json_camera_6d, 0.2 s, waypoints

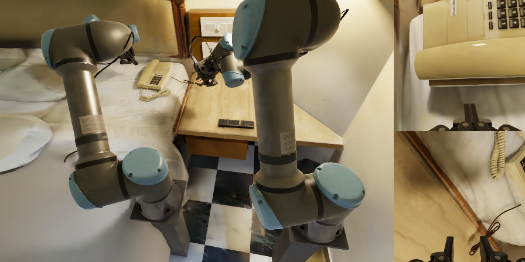R 18 -244 1152, -38 29 88, -56 -83 3, 33. L -346 -384 1329, 49 41 77, -24 91 -33, 0. Camera 851, -8 -67 -74
{"right": {"position": [0.018, -0.244, 1.152], "rotation": [-0.737, 0.481, -0.475, -0.561, -0.827, 0.032], "gripper": 0.033}, "left": {"position": [-0.346, -0.384, 1.329], "rotation": [0.838, 0.027, -0.544, -0.243, 0.913, -0.328], "gripper": 0.000}}

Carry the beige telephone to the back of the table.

{"right": {"position": [-0.036, -0.278, 1.198], "rotation": [-0.892, 0.208, -0.401, -0.300, -0.937, 0.179], "gripper": 0.016}, "left": {"position": [-0.347, -0.384, 1.329], "rotation": [0.838, 0.027, -0.545, -0.243, 0.913, -0.328], "gripper": 0.000}}
